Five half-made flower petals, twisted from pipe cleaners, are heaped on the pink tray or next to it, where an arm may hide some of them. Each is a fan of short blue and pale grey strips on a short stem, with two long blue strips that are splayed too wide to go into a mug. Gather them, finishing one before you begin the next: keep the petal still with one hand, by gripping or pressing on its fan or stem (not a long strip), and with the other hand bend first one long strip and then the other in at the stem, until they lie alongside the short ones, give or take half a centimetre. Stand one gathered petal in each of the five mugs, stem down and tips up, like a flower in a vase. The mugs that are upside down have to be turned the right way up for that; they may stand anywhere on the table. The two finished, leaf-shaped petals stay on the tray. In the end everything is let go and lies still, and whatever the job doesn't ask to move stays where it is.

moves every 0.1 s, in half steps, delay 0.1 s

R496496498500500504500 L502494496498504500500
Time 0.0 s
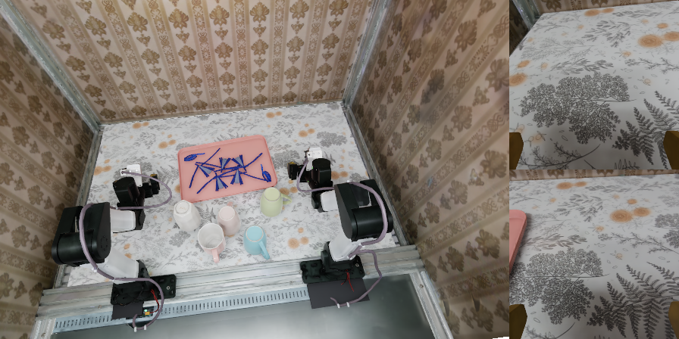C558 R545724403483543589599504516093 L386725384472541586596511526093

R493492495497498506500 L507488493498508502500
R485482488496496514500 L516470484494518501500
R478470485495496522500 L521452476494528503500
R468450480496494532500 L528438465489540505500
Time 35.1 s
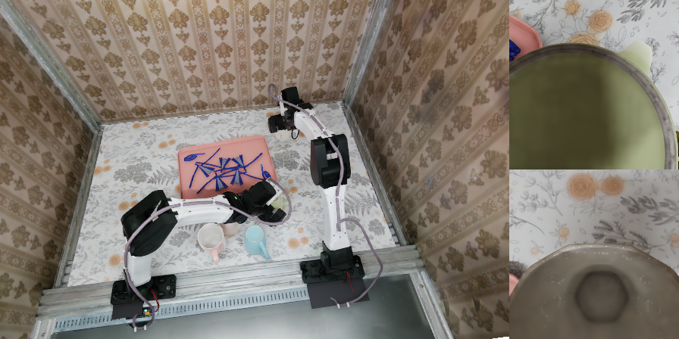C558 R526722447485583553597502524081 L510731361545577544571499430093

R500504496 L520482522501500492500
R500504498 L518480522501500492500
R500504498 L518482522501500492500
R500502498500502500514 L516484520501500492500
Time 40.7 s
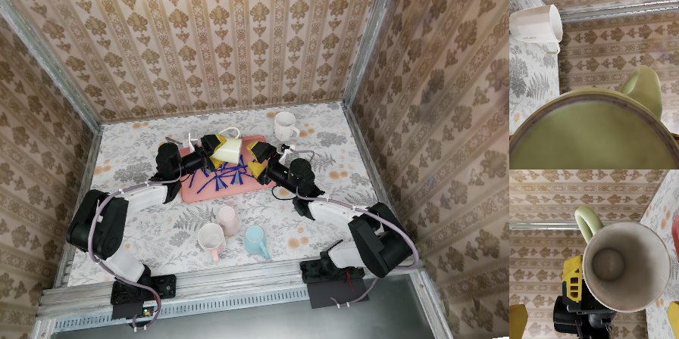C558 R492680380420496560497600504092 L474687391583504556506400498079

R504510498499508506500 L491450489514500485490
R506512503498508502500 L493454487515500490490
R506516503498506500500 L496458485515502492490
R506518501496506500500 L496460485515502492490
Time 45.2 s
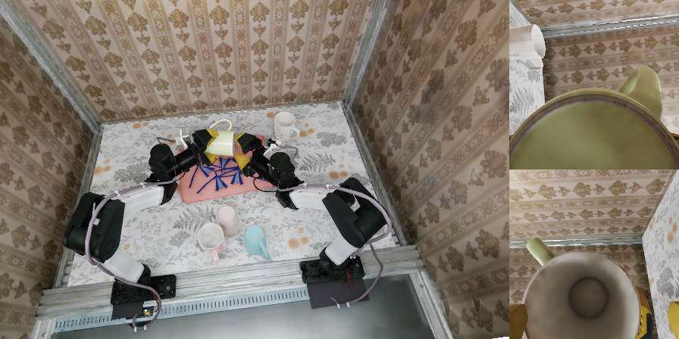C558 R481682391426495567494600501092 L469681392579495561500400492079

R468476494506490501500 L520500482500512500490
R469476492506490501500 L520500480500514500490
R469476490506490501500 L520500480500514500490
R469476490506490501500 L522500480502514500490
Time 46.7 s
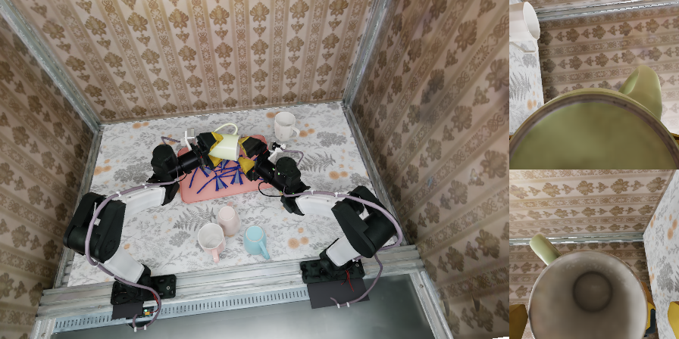C558 R485680385425493566493600502092 L474681388585495553499400492079

R508492483502494498500 L480500520500488500490
R505498493 L482500520500488498490
R505496495 L484498518500488498490
R502492498 L484500516500490500490
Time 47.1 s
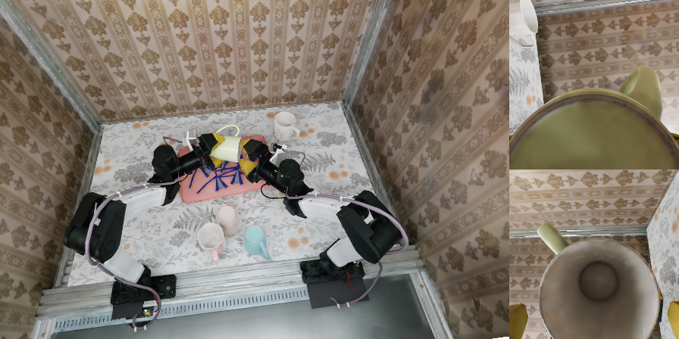C558 R486679382423492563492600503092 L475681387585495552499400492079

R498488502 L486498515500490500490
R491484509 L489500511500494500490
R482480516 L495500505
R473476525
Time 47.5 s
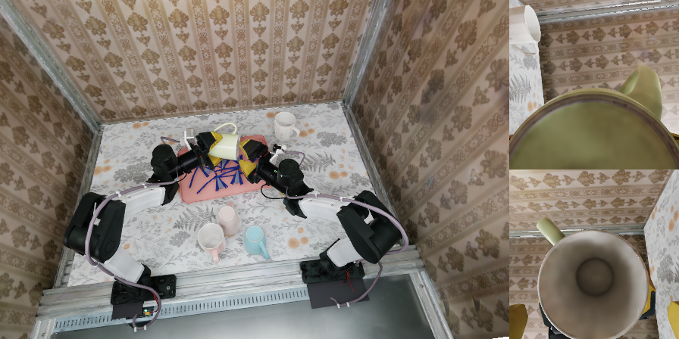C558 R485680382423494563493600502092 L473681389583495555500400492079

R466478530
R475486523
R476490519
R476490515
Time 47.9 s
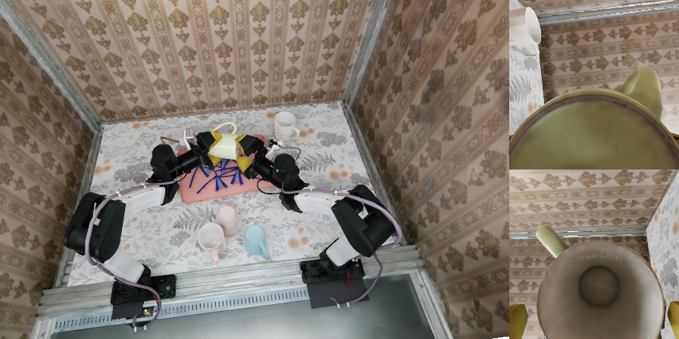C558 R482679386423494563493600502092 L473681389583495556500400492079

R474488515
R476486513
R478484516506500503500
R476486515506502503500
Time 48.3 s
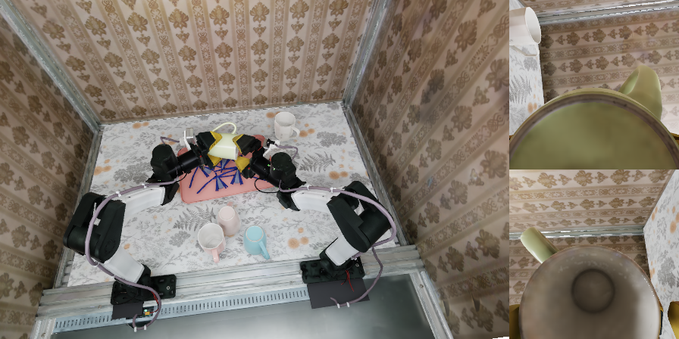C558 R480680387422495563494600501092 L473681389583495556500400492079

R478486516506502503500
R478488514506502503500
R483486510506502503500
R487486509
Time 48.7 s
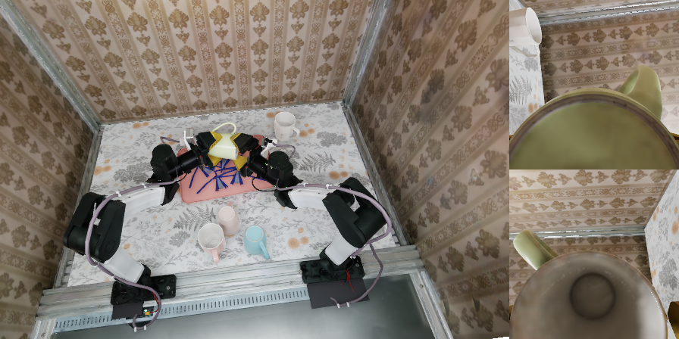C558 R478681389422494562494600501092 L473681389583495556500400492079

R489486507
R489486507
R489486507
R489486507
R491488505
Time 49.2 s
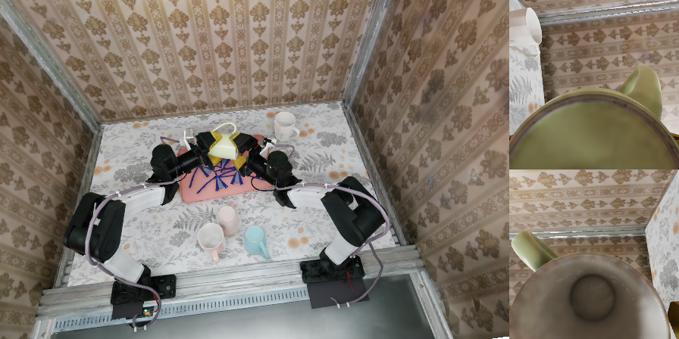C558 R478681389422494563494600501092 L473681389583496556500400492079

R496488504
R500488504
R500488502
R500492502
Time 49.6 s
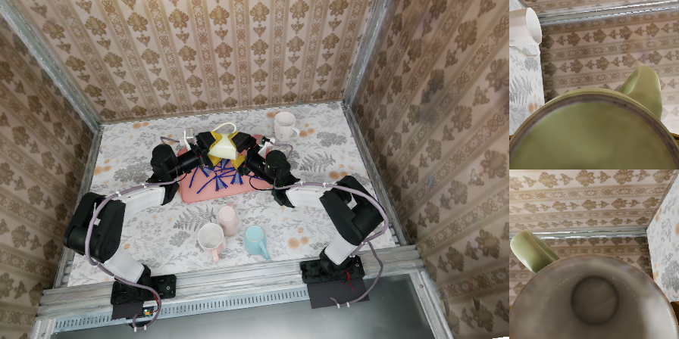C558 R477680390423493563493600502092 L473681389583496556500400492079

hold
hold
hold
hold
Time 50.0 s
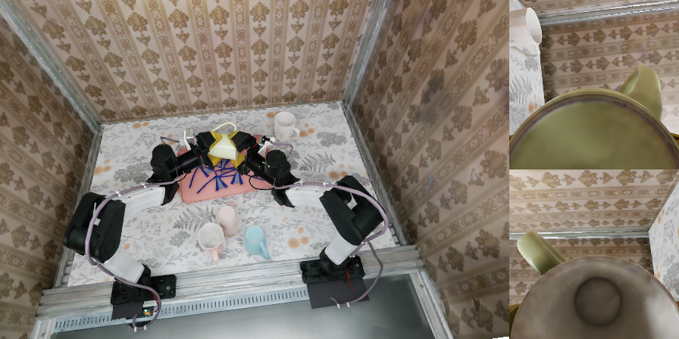C558 R477679390423492563493600503092 L473681389583496556500400492079

hold
hold
R500500500500500500460
R500500500500500498460
R500500500500500500460
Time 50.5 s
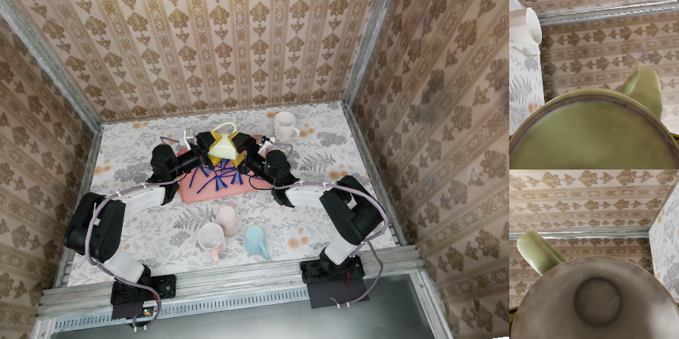C558 R477679390423492563493600503081 L473681389583495556500400492079

R500500500500500500460
R500500500500500500460
hold
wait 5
R500498498 L500500502500500500516
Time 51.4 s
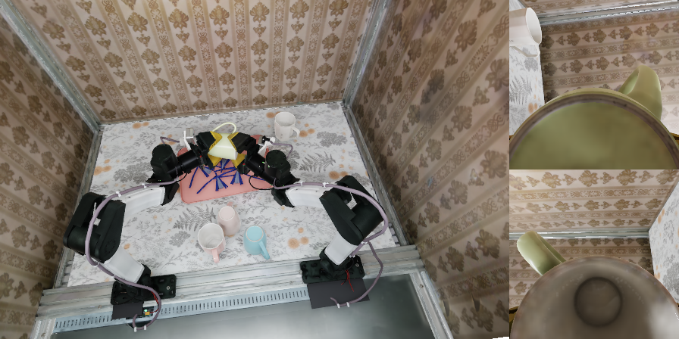C558 R477679390423492563493600503081 L473681389583495556500400492079

R500496500 L500502500500500498516
R500494500 L500504500500500500513
R500490498 L500516500
R500492498 L494516497
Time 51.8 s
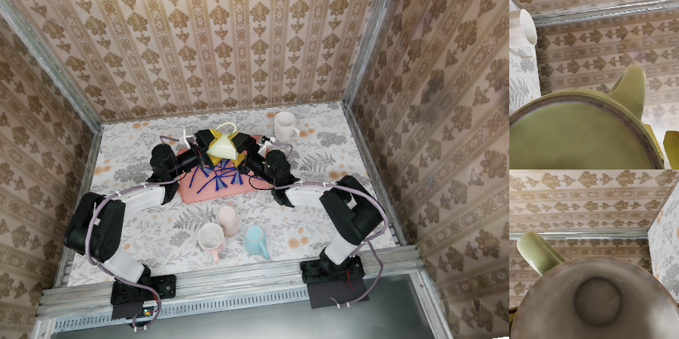C558 R477679390423493563494600504081 L473680390583494556499401490093

R500492498 L491518493
R504492500 L478518485
R510492503 L465520476
R522496515498498496490 L448522462494498503500
R535498524499500492490 L438526448493498505500
R557500543498504482490 L443524435493500509500
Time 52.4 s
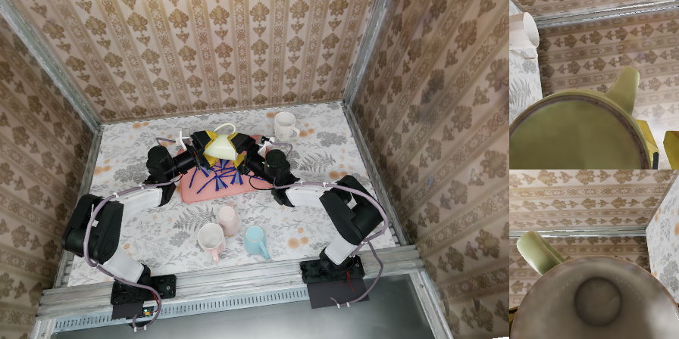C558 R477680390422495562495600502081 L468680388582493556499401489093

R576504557497510473490 L454524428492502513500
R560500539499506478490 L472528442492504513500
R553488530503502476490 L488556444483502522500
R549468528507498475490 L498594447470500531500
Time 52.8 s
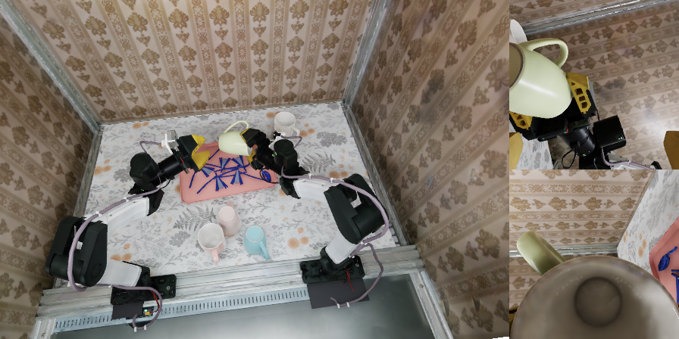C558 R488689400427512568511599494081 L462672380582488556501402479094

R541448525512496479490 L498606449464498532500
R558442535513500477490 L508606445464498536500
R564448536511498473490 L517612444463496540500
R559452529509496475490 L518616450461494540500
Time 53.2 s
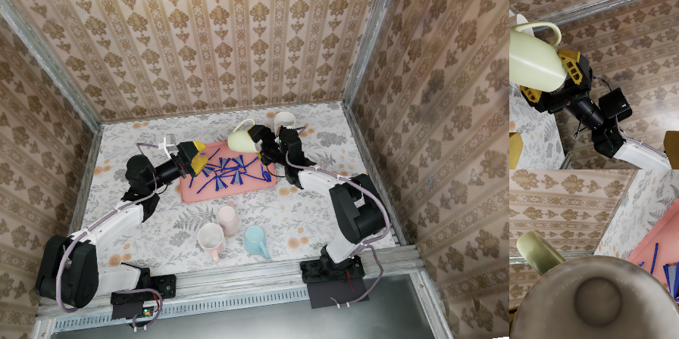C558 R495692406431526568527596490081 L463672374583496556510403478094

R565450528507496473490 L514618449463490542500
R568452524505496470490 L512616451464488546500
R566452524505496472490 L510612451466488546500
R572452524503496470490 L508606453468488549500
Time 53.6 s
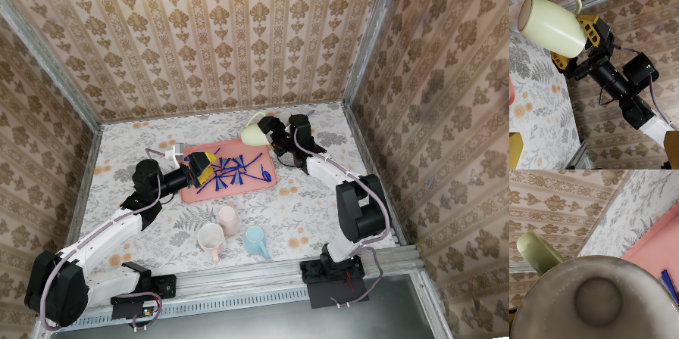C558 R506690413438538569542590488081 L468677366582510556523404483094

R574458525500494470490 L505598454472488549500
R574466525498494470490 L505588454474488547500
R575478527494496469490 L502586450476488550500
R576490525490496467490 L498584449478486550500
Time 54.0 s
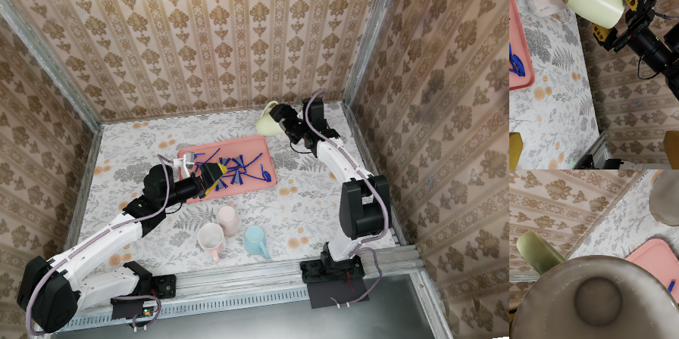C558 R519684420447548570557581488081 L474682359579525556538408488094

R576494523488496466490 L496584449478486552500
R582490526490498467490 L492584451480486552500
R586486526490500465490 L490586450480486554500
R586486526492502465490 L485588452481486556500
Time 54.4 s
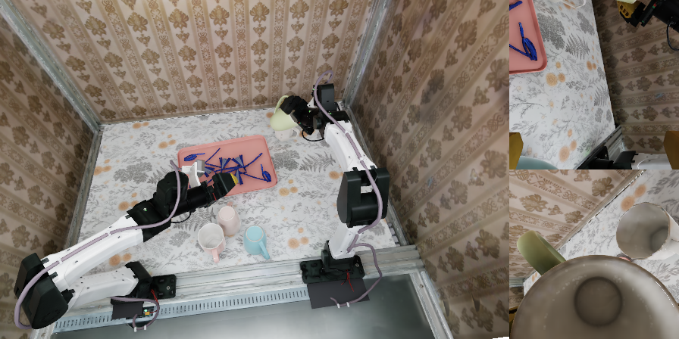C558 R530682426456560567570570484081 L480684352574537556550414490094

R588490524490502463490 L485592452481486558500
R590496525488504462490 L483596452479484560500
R584498522488504464490 L479596455479484560500
R582516522486504462490 L478594451481482562500
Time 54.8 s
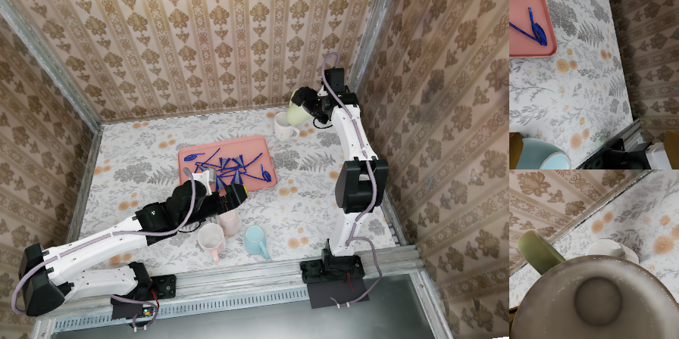C558 R543680433469569566582555481081 L485686344567549556563423492094

R580534519485504460490 L478594447482482564500
R567536514486504466490 L469590454485484561500
R559552513486504466490 L462588459487484561500
R553562514488506466490 L456584461489482561500
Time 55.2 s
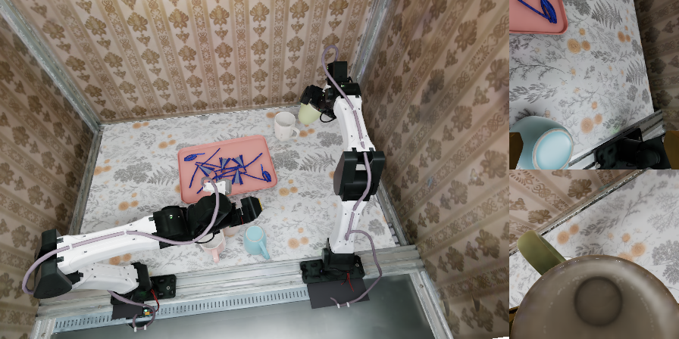C558 R552685438484577561590537478081 L491690336558561554575434495094

R548564520490506467490 L458578459489484561500
R544570521492506467490 L461578453491486563500
R539574525494506467490 L455578456490486565500
R535574526496506467490 L451576458492486568500
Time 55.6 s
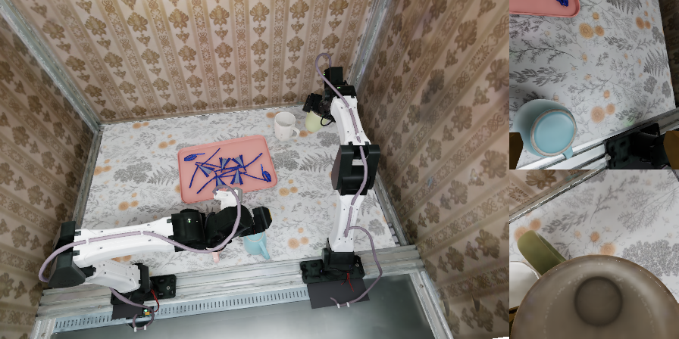C558 R559697440497583555594520474081 L496693329548570553583445499094

R529584526497504471490 L449576454494486570500
R524586521497504475490 L445572455496488572500
R520574516498504480490 L440568463498488568500
R516560516502504486490 L433564470500488566500
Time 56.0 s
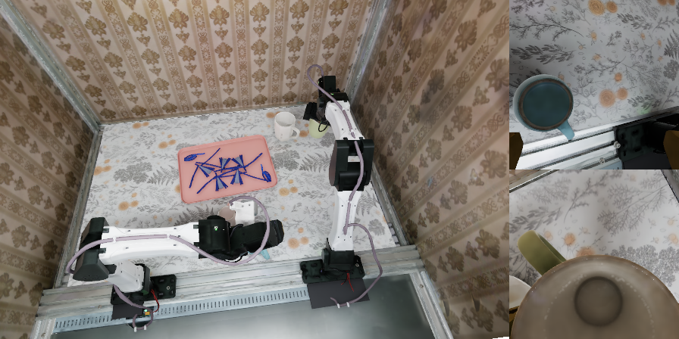C558 R562710442508585551596507473081 L502698321535579550591458501094

R513544514505504491490 L428560476503488565500
R509538511505502493490 L428556480503490563500
R507530507505502495490 L423550487503492559500
R505528505502502496490 L420548493503492557500
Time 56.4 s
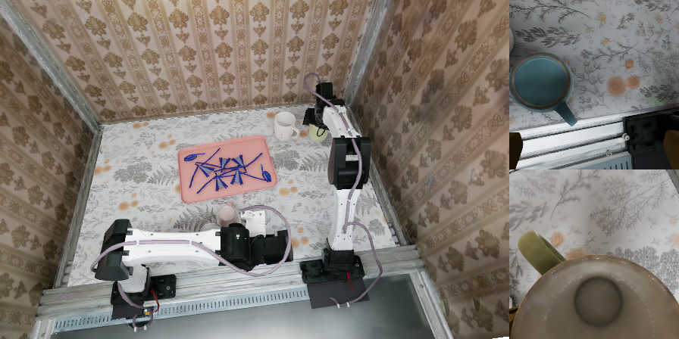C558 R563717444512585552596503474081 L506701316525583549595469504094

R506528503 L420546497506494555500
R506526503 L426546497506494553500
R506528501 L424546497506496553500
R504526498 L423544501506496549500
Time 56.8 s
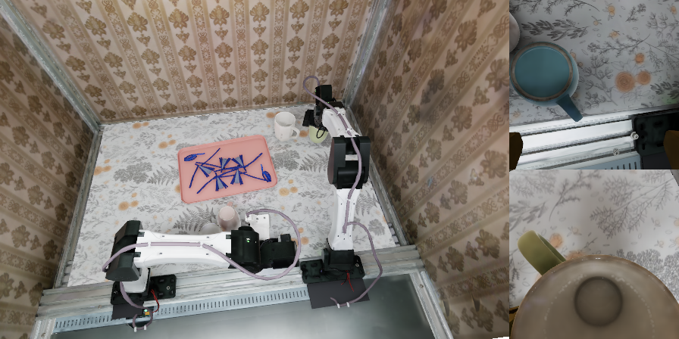C558 R563719444512584552597503474081 L506704315519585548597475505094

R504524498 L423544507507496547500
R504520498 L421540507507496545500
R506518499 L421536507507496545500
R504516496 L421534507507496545500
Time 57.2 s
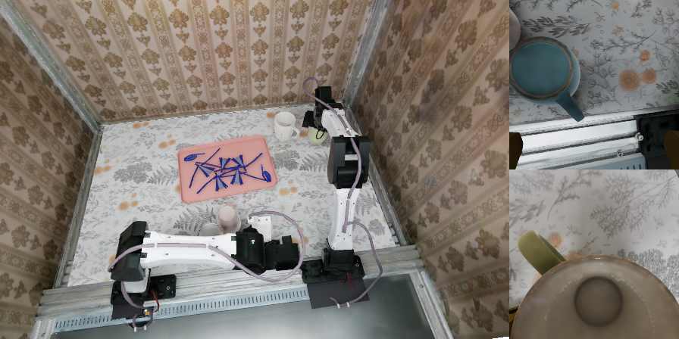C558 R563721445512584553597503474081 L506706314517586548597478505094

R504516496 L421532507507498543500
R505516495 L421530507507498543500
R505516495 L421530507507498543500
R505512495 L423530505505498541500
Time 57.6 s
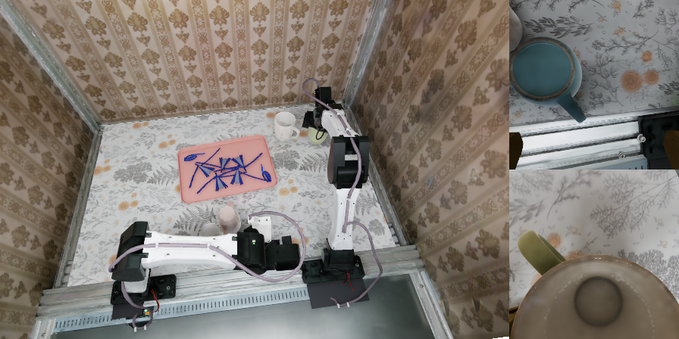C558 R563721445512584553596503474081 L506707315515586549598479505094

R504508496 L429526504504498539500
R503508494 L436520501502498532500
R503508494 L448514500501500526500
R503508494 L458508497500500520500
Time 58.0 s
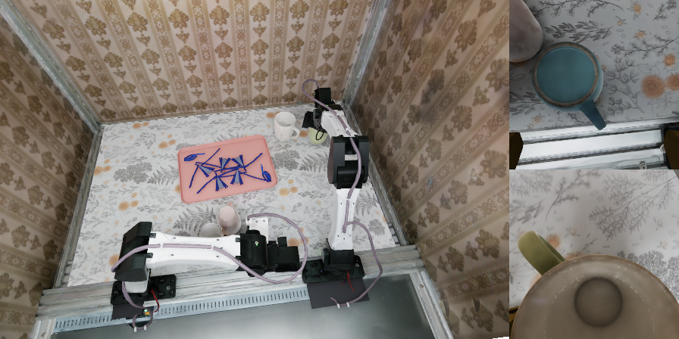C558 R563722445513584553596502474081 L501709316506586551599489506094

R503508492 L470504497498500514500
R503508492 L482500498499500510500
R503508492 L490500499
R503508492 L496498500
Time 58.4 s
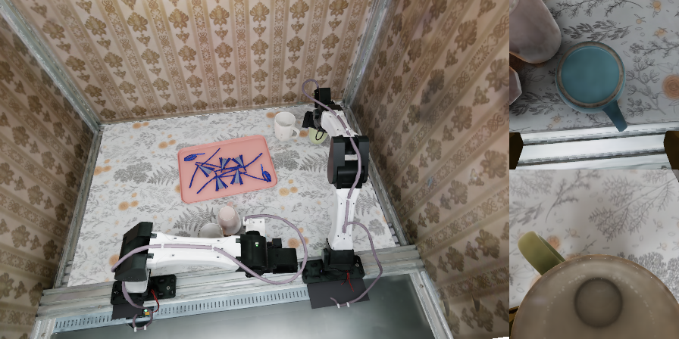C558 R563722445513583554596502473081 L497710315500586551600496506094

R503508492
R501508492 L504498498
R503508492 L504498498
R503508492 L506498499
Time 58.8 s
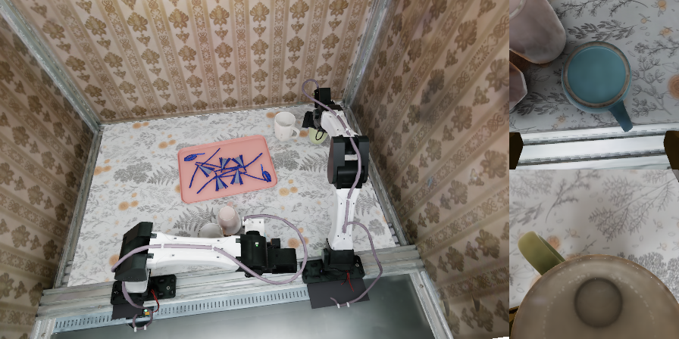C558 R563722445513583554596502473081 L496710315499586551600498506094

R501508492 L506498499
R501508492 L506498499
R503508492 L506498501
R503508492 L504496500
R501508492 L504496500
R501508492 L504496500
R501508492 L504496500
R501508492 L503510506
R501508492 L503526512
R503508492 L503544527500500496500
R501506492 L502564538
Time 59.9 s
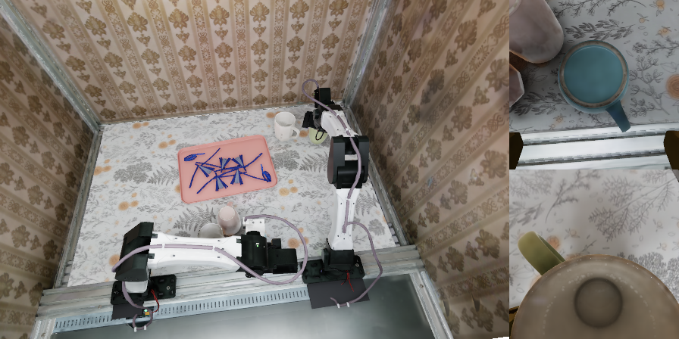C558 R564722445513583554596502473081 L497711315500586551600497506094

R501508492 L498570550500498498500
R501508492 L502568555
R503508492 L505566547
R501508492 L503566541
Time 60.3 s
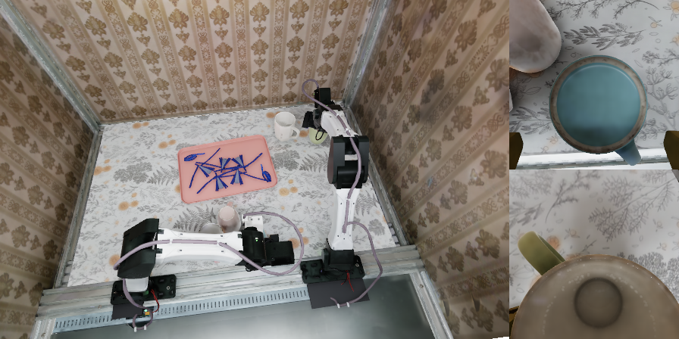C558 R564722445513583554596502473081 L496720322499586551600496509094

R501508492 L502558534
R501506492 L500552530500504500500
R501506492 L503536525
R501508492 L504526521
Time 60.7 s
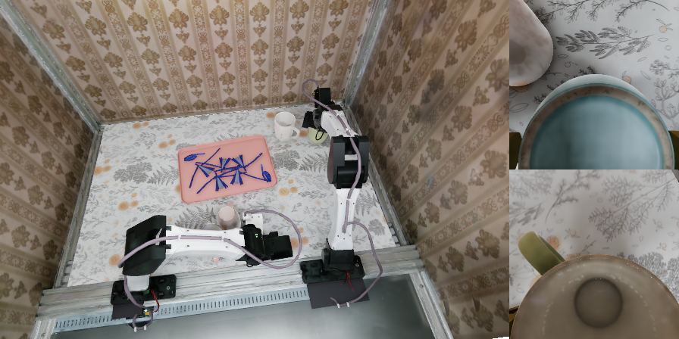C558 R564722445513583554596502473081 L496726326499586551600496509094

R501508492 L500520514
R501508492 L499516512
R501508492 L497516510
R501508492 L495516509
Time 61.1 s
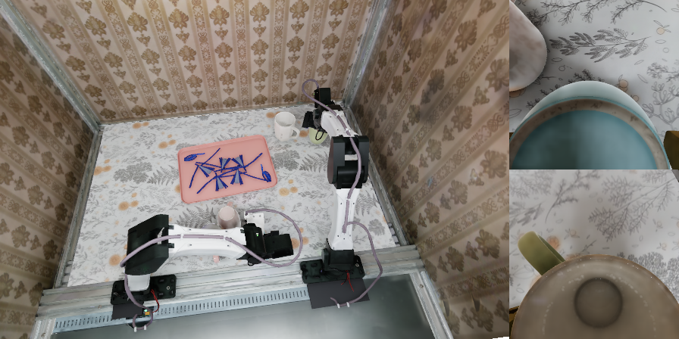C558 R564722445513583554596502473081 L497727327500586551600496508094

R501506492 L497514510
R501508492 L495514509
R501508492 L493514507500502502460
R501508492 L494512503500502502460
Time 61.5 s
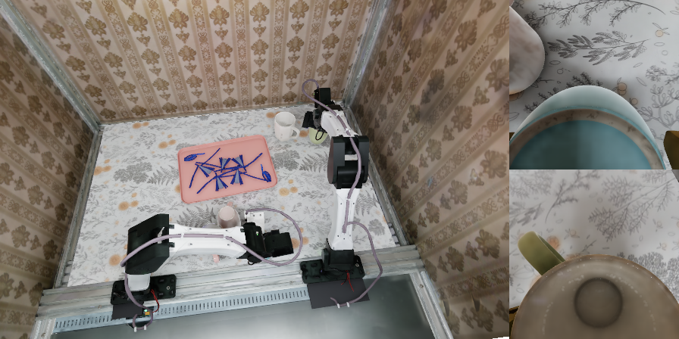C558 R564722445513583554596502473081 L497728328500586551600496508086

R501508492 L498508500500502502460
R501508492 L496504500500500502460
R501508492 L496504498500500500460
R501508492496502500514 L496504498
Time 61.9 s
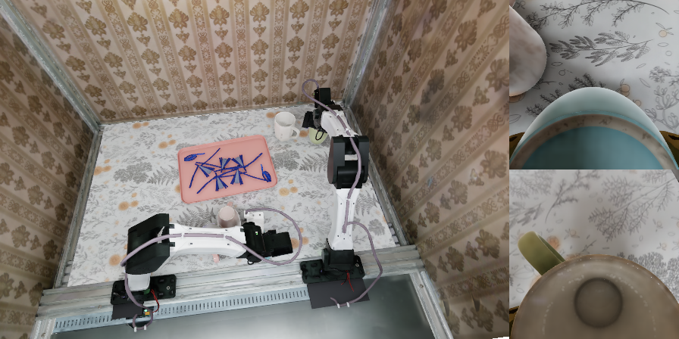C558 R564722445513583554596502473081 L496728328500586551600496507078

R501508492496502500513 L496504498
R501506492496500500511 L494504497
R498496500 L494504499
R498492502 L494504497
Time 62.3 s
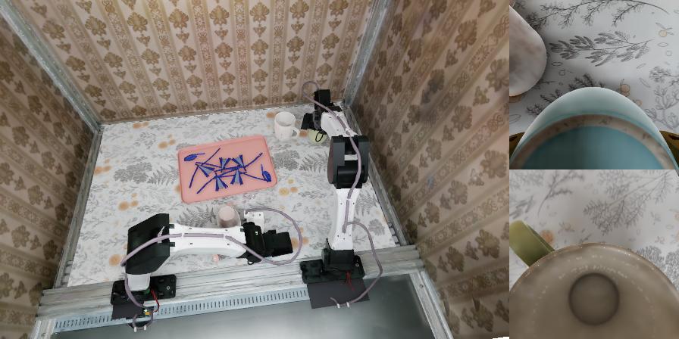C558 R564723444515584552596501472092 L496728328500586551600496507078

R498492502 L494504497
R498492502 L494504497
R498492504 L494504497
R496486502 L494494497
R496480500 L494484497
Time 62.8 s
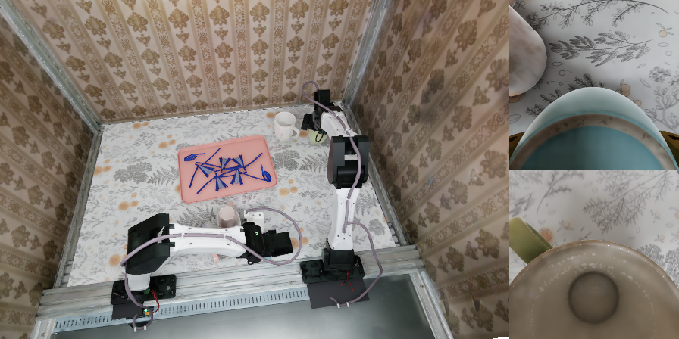C558 R564724443515584551596500472092 L496728328500586551600496507078

R493468491 L496462496
R489452487 L498440496
R487428472 L500416502499498492490
R482402462508500503500 L505394511500496484490
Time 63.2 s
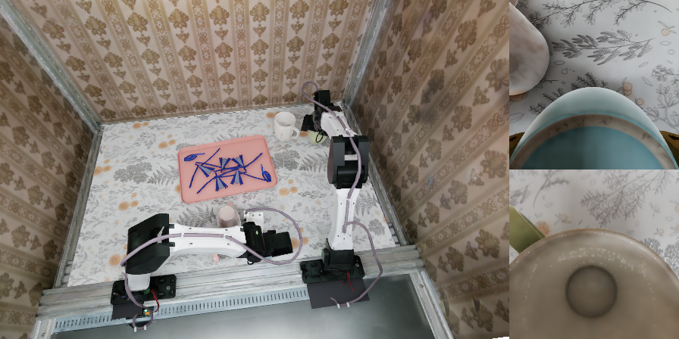C558 R564724442515586549596500472092 L496727328498586550600498507078

R472384450509500507500 L513384530501492470490
R465386440507498511500 L517374546503488458490
R452412432502498520500 L519372559504486448490
R442436429495496530500 L527372564507486440490
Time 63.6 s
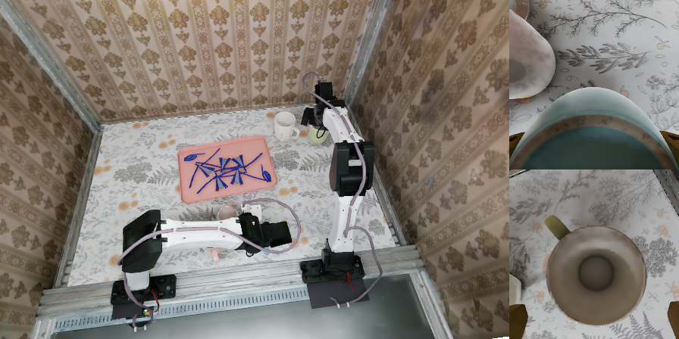C558 R561708437513584553596503472092 L495722331500588547599493512078

R450464442493496527500 L533390546508492447490
R440472443492496535500 L535398548511494443490
R429470439495494544500 L532406552511494441490
R438472448496496536500 L527416543510494449490
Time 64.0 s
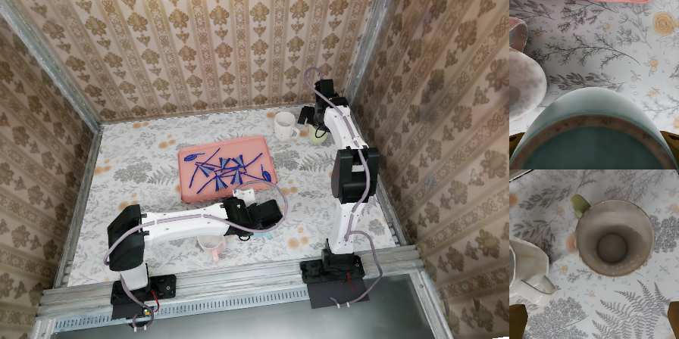C558 R555703429502586551595514472092 L496714339512587547595477519078

R430462447499494540500 L524408553513494443490
R423458449499494546500 L527400560518496436490
R437468454500494538500 L529404548517498440490
R429462451499494542500 L528396558522496436490
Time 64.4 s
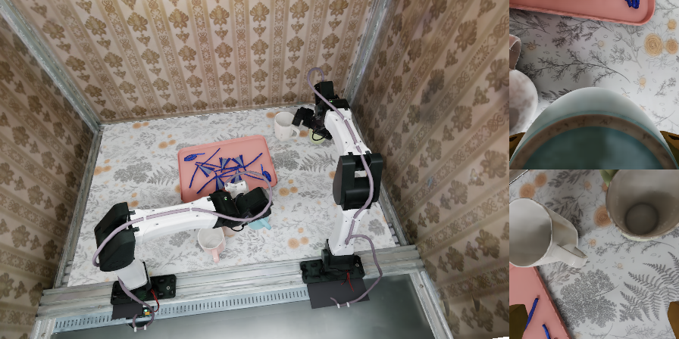C558 R547700423486586549591530473092 L493714346521585548590464524078

R422460447498494548500 L533392566526498431490
R435464454499494540500 L532396554523500438490
R429458453501494544500 L525396565528498437490
R423454453502494549500 L522398571528498433490
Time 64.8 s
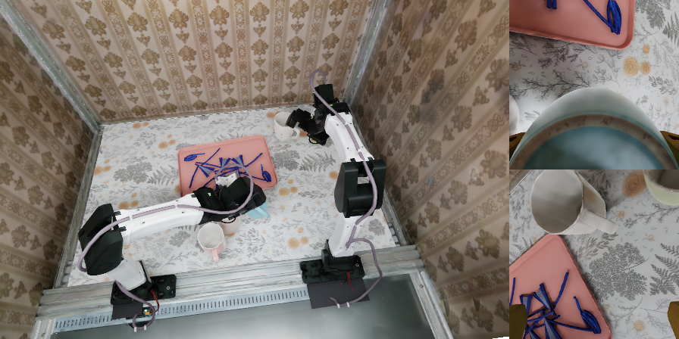C558 R539697417471584546585545472092 L492711353534579551581448526078

R434460460503494541500 L524402557527500441490
R428450463505492545500 L519396565529498439490
R422444463508492549500 L522384569532500433490
R433452468507494541500 L530378556532502435490
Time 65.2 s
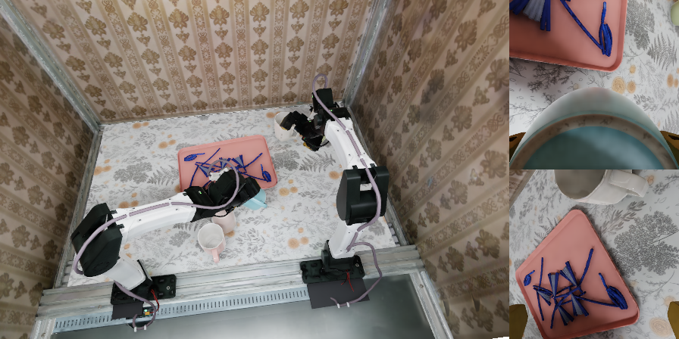C558 R531695410456579543576558470092 L490712361543572555572436527078

R428446463509492545500 L523366563536502432490
R446450482510494535500 L531364546535504442490
R461460487511494527500 L536362532534506448490
R474464497512496518500 L542360523531506455490
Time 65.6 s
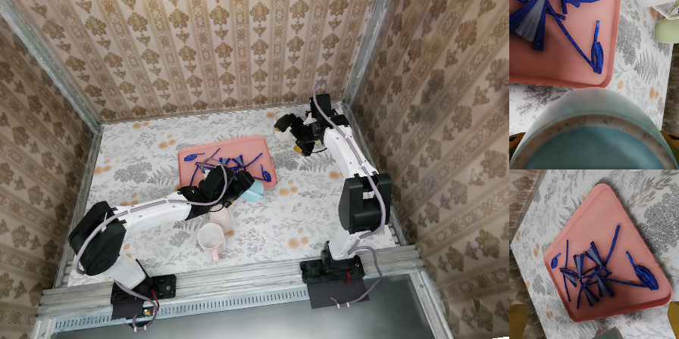C558 R523692405444572542566569469092 L487714368549565559562427528078

R456458481509494527500 L534356540537504444490
R458460479509494525500 L532358540535504444490
R464460482512492521500 L530360536534504448490
R477462491512494516500 L535360526534504454490
